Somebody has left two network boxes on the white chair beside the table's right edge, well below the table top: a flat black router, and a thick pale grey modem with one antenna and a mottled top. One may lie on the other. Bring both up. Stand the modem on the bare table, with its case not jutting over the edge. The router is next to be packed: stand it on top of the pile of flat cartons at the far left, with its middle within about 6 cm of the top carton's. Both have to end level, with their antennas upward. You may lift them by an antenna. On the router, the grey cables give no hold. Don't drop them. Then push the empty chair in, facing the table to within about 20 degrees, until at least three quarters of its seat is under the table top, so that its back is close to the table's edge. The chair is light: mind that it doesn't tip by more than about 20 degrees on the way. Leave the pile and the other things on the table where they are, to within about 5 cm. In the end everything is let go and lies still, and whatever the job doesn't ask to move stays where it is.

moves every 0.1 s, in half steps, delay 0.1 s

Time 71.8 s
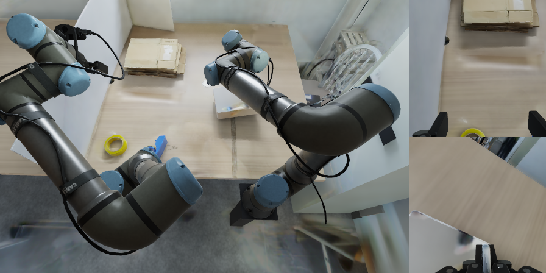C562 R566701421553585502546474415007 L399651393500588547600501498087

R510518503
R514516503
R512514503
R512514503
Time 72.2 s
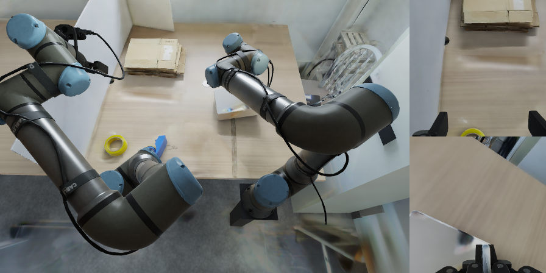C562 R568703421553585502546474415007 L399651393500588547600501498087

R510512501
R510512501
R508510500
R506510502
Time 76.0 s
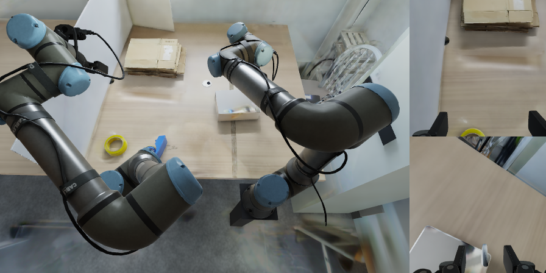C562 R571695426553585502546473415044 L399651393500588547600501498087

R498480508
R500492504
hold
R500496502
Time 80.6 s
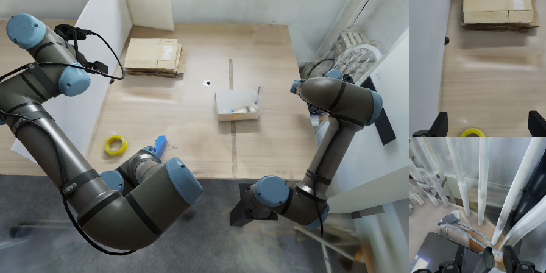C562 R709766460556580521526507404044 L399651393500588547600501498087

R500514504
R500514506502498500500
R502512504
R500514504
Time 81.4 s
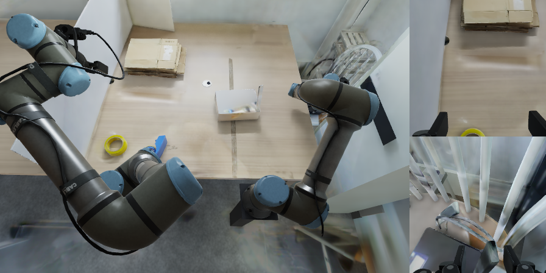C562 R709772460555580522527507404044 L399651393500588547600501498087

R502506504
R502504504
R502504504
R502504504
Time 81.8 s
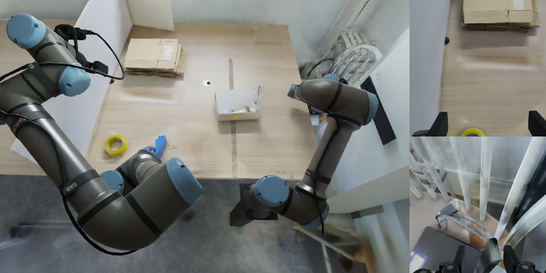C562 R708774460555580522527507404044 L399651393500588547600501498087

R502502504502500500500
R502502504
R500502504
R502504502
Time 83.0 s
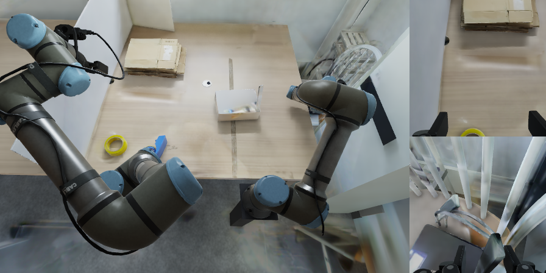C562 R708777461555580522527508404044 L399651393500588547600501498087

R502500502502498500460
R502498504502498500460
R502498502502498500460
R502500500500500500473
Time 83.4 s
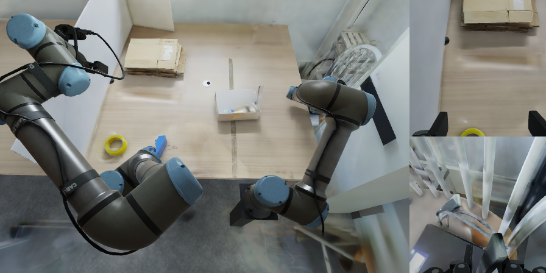C562 R708777461555580523528509404020 L399651393500588547600501498087

R502498500500500500487
R500500500500500500489
R500498500500500500489
R500498500500500500489
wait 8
R500490508
R499482516
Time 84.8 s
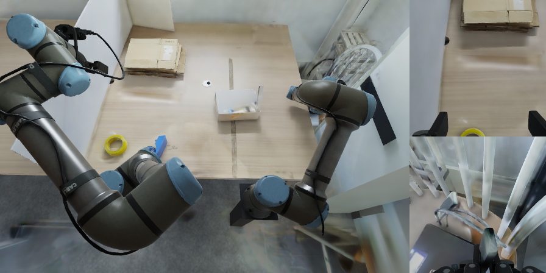C562 R708777461555580523528509404011 L399651393500588547600501498087

R499474522
R499470524
R499470524
R499468526
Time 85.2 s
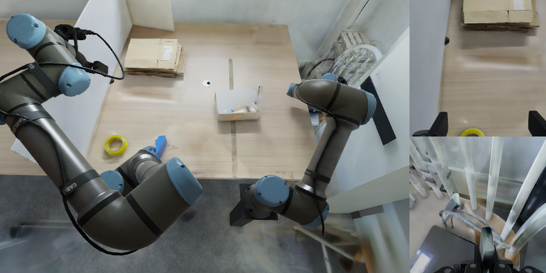C562 R707774464554581523528508404010 L399651393500588547600501498087

R501476520
R501476520
R501474520
R499468526
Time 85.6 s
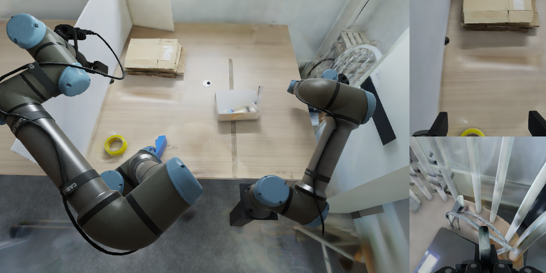C562 R707770467555581523528508404009 L399651393500588547600501498087

R497466528
R499468528
R499468526
R501476518
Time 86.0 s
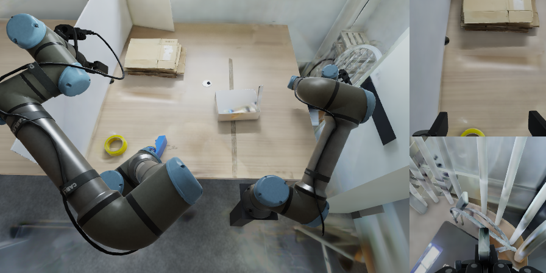C562 R707766471555581523528508404008 L399651393500588547600501498087

R499484512
R502490506
R502492506
R502492506
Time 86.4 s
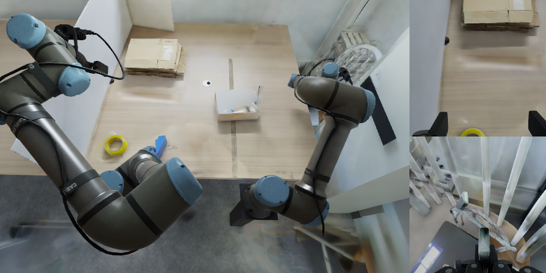C562 R706764472555581523528508404008 L399651393500588547600501498087

R500494504
R500496502
hold
hold
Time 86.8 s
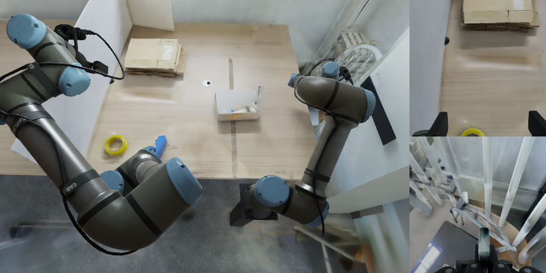C562 R707763473555580524528509404008 L399651393500588547600501498087

hold
R506488508
R519450527498492500492
R537392552498484502492
R553336565498474502492
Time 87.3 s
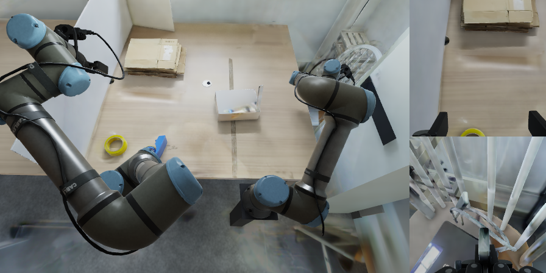C562 R709755477554581525532508406008 L399651393500588547600501498087

R561290565500470502492
R557266549500468500492
R550258531502468500492
R537276512502470498492
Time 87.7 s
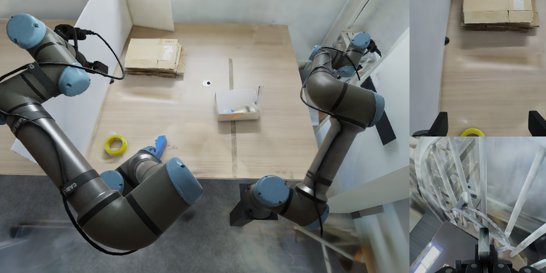C562 R720715487547581535550508414008 L399651393500588547600501498087

R526316499502476498492
R512380495500484498492
R504446494500492500492
R500488498
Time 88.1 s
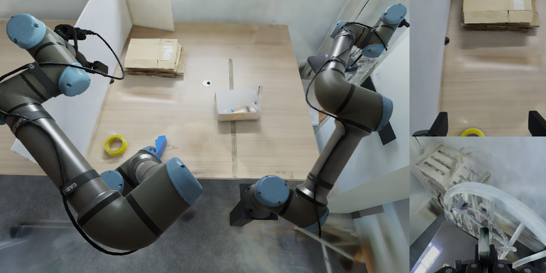C562 R723691487544580541559508420008 L399651393500588547600501498087

hold
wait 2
R490498503
R455488512
R405474523498500502492
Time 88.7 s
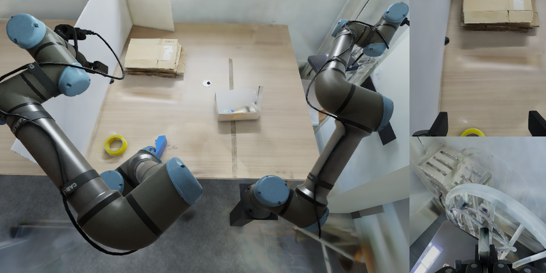C562 R722689487543580541560508420008 L399651393500588547600501498087

R350458532498500504492
R308448530500500506492
R273442520500500508492
R248442500500498508492
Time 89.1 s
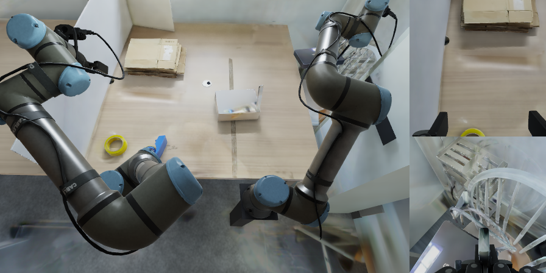C562 R689680493541582541560510420008 L399651393500588547600501498087

R231442478498498506492
R226452449
R232460424498500504492
R249472398
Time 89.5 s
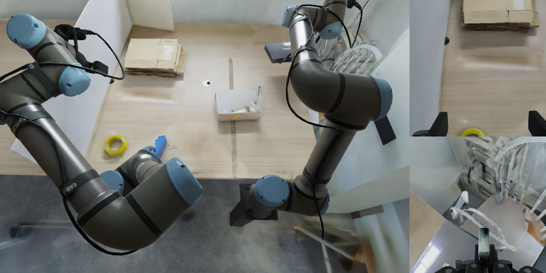C562 R646671487538583540560511421008 L399651393500588547600501498087

R270484380500498504492
R299496369
R331508367502496500492
R363516370
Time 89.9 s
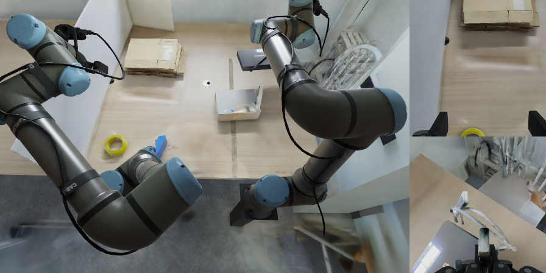C562 R601668463536584541561512422008 L399651393500588547600501498087

R394522382502498500492
R421522402502498500492
R448522425
R470516454
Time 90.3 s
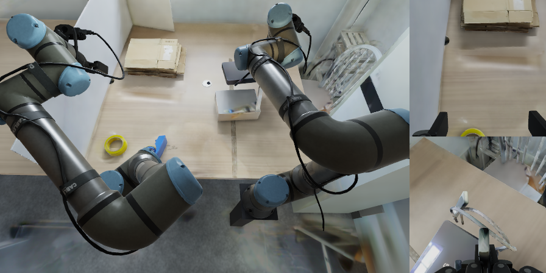C562 R585672444535583543562514423008 L399651393500588547600501498087

R487508479
R498504494
R500504498
R502504498
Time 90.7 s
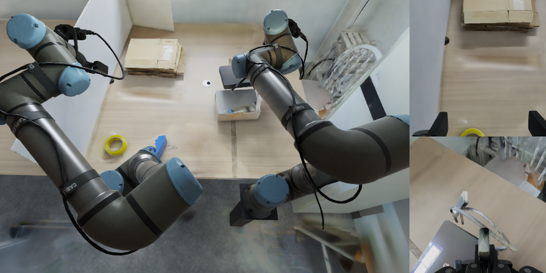C562 R583673442535583543562513423008 L399651393500588547600501498087

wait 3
R496500506
R479492523502500500492
R455482550
R426470578504498500492
R403464599
R376464614504496498492
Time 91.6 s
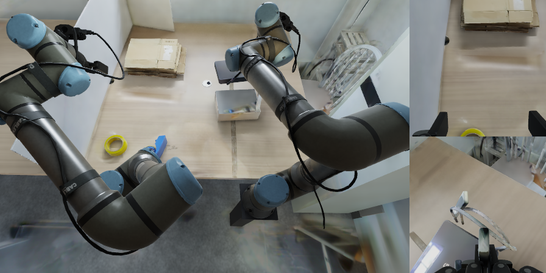C562 R575670451535582544563514423008 L399651393500588547600501498087

R353464622506496500492
R331472625506496500492
R313478624506496500492
R297488617506496500492
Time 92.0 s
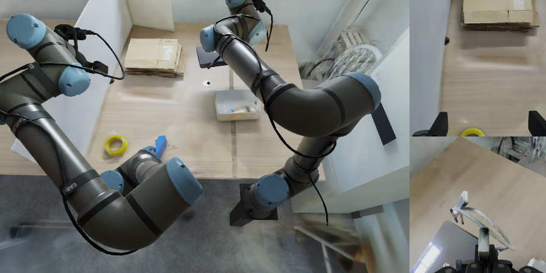C562 R548664473534581548565517425008 L399651393500588547600501498087

R284498607508496500492
R277510592508496500492
R276522576508494500492
R281530558508494500492
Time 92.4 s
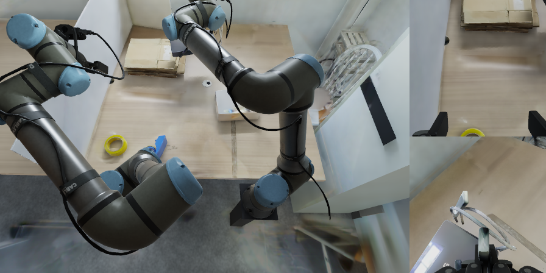C562 R509664492533579552567520428008 L399651393500588547600501498087

R292536541508494502492
R306540524506496502492
R327540511506496502492
R350538500506496500492
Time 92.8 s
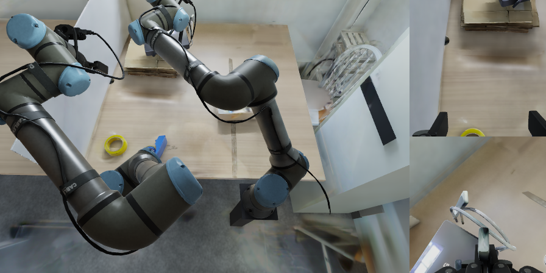C562 R468671499530576557569524432008 L399651393500588547600501498087

R378534495506496500492
R410528493
R446518495
R476508497
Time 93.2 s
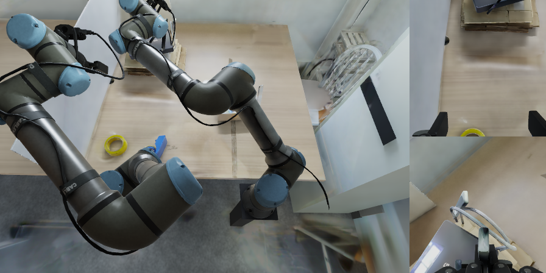C562 R450677498529575559570526433008 L399651393500588547600501498087

R494502500
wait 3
R498506504
R496514506
R496520508
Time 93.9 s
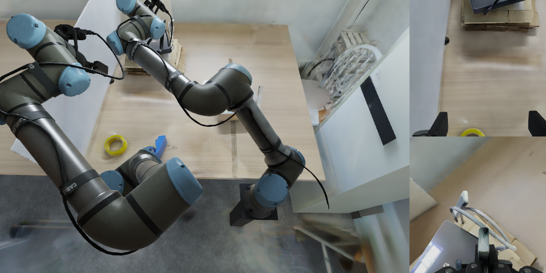C562 R449678498529575559570526433008 L399651393500588547600501498087

R498518508
R500516506
R500518506
R500516506
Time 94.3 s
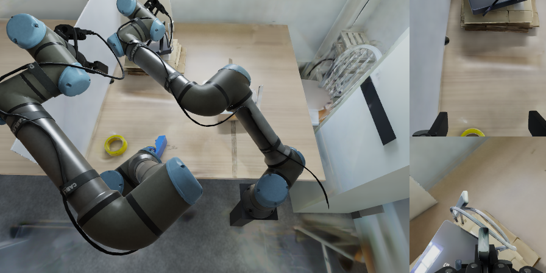C562 R448680499529575560570526434008 L399651393500588547600501498087

R500516506
R500512506
R500510504
R500510504
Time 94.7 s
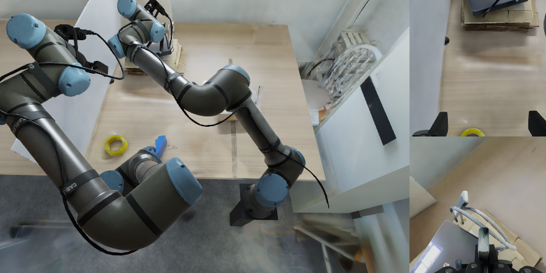C562 R448683500529575560570526433008 L399651393500588547600501498087

R500508504
R500508504
R500506504
R500506502
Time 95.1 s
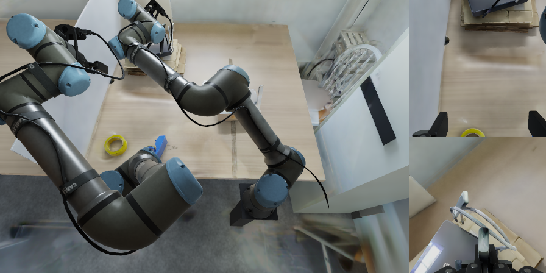C562 R448684501529575560570526433008 L399651393500588547600501498087

R500506502
R500506502
R502506502
R502508504
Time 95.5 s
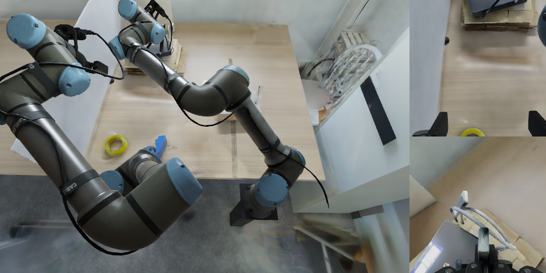C562 R448685501529575560570526433008 L399651393500588547600501498087

R500508504
R500508502
R500504502
R500506502
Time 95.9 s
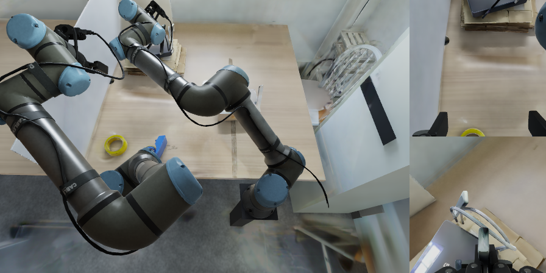C562 R448686502529575560570526433008 L399651393500588547600501498087

R500506502
R500504502
hold
hold
hold
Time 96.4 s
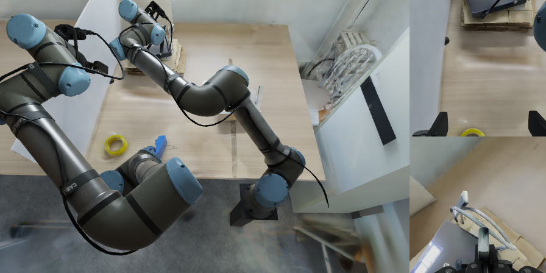C562 R447687502529575560570526433008 L399651393500588547600501498087

R502502500500500500526
R502504500500500500526
R502500500500500500526
R502496500500500500515
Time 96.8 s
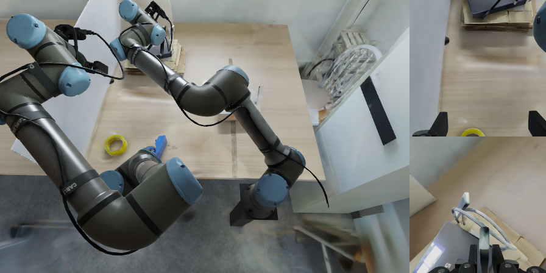C562 R447687502529575560570526433031 L399651393500588547600501498087

R504482498
R506472498
R510464497
R510464497
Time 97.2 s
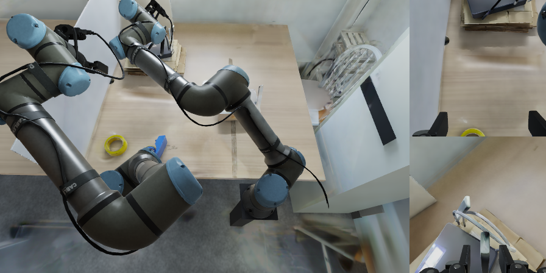C562 R448684502529575560570526433034 L399651393500588547600501498087

R510464497
R506472498
R506474498
R506472496
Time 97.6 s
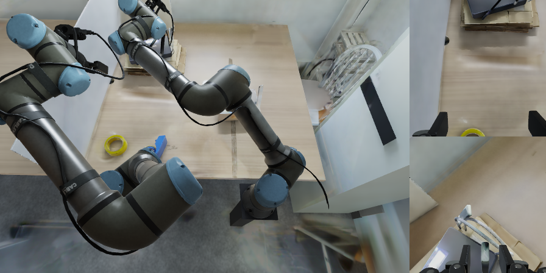C562 R450679502529575560570526434034 L399651393500588547600501498087

R508468496
R508466496
R510464499
R506478498
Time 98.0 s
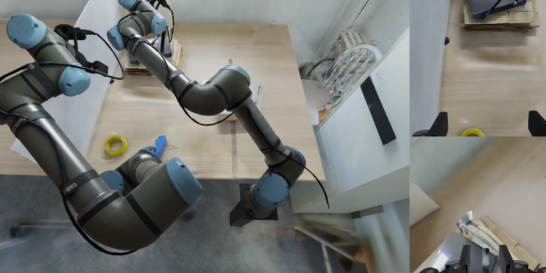C562 R451672501529575560570526434034 L399651393500588547600501498087

R504488498
hold
R500504498
hold
hold
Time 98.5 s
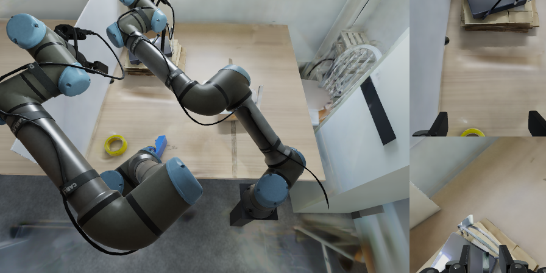C562 R451671501529575560570527434034 L399651393500588547600501498087

hold
hold
R515504511
R560520539500508498500
R632542581500516496500
